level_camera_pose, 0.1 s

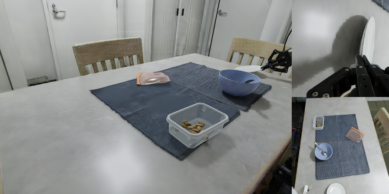R 621 271 895, -64 65 41, -53 -76 38, 4. Camera 314, 2 46 89, 100 -5 0
R655568474436565541447424538004

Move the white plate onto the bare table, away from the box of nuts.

R656571476437565544447424538000
